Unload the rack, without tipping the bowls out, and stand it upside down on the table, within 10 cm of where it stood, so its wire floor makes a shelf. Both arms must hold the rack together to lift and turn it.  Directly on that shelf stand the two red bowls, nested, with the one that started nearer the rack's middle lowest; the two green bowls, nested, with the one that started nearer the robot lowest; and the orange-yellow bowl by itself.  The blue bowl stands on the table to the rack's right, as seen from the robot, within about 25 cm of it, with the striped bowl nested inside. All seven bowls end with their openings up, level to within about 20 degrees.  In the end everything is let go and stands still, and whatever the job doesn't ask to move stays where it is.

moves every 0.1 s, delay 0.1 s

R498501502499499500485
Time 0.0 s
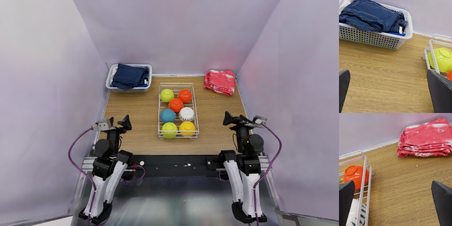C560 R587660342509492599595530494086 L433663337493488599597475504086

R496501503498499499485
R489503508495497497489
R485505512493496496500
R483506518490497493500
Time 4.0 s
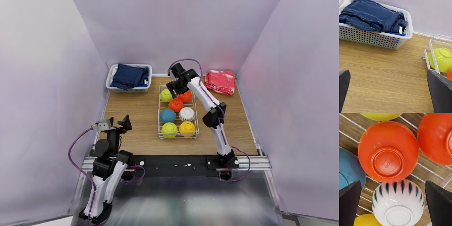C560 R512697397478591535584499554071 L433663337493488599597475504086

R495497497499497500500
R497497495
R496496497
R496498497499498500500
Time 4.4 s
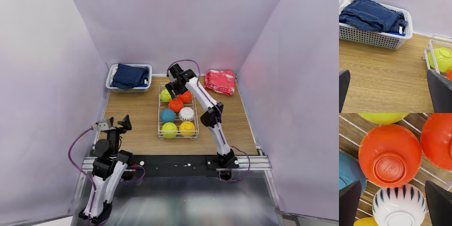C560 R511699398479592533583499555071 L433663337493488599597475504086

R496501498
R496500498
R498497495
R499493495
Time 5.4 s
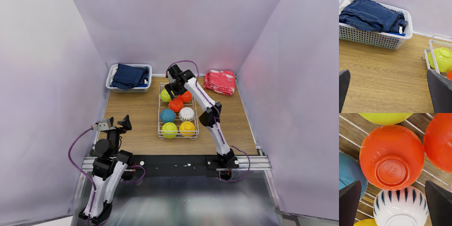C560 R510701398479593531583500556071 L433663337493488599597475504086

R500492500
R500493501
R500494501
R500497501
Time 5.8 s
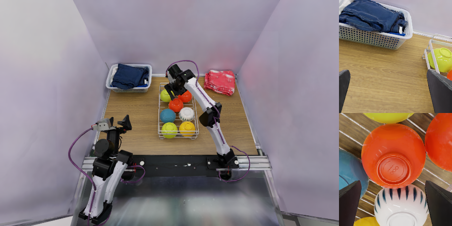C560 R510700397478593531582500557071 L433663337493488599597475504086

R500497501
R500497501
R500497501
R501498501
R501499500
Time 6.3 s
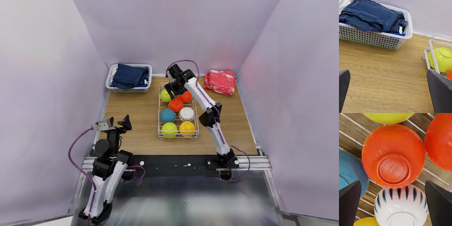C560 R510700397478592532582500557071 L433663337493488599597475504086

hold
hold
R501504500
R501508499
R500515498
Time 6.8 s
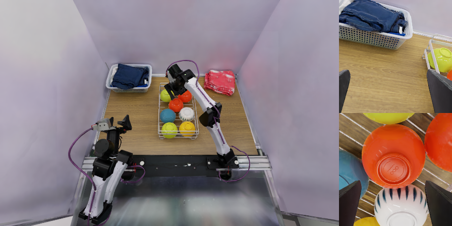C560 R510701397479593530582500557071 L433663337493488599597475504086

R498516500
R496510503503500502500
R495508506504500503500
R494508506504500503500
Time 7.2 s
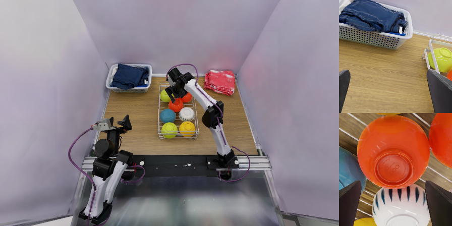C560 R511706396480594529582500557071 L433663337493488599597475504086

R496508504503500502500
R496508503503500502500
R497507504503500502500
R498507502
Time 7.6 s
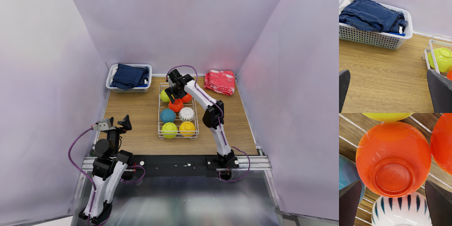C560 R510709396479593530582500557071 L433663337493488599597475504086

R497506502
R498506502
R498506502
R498504502
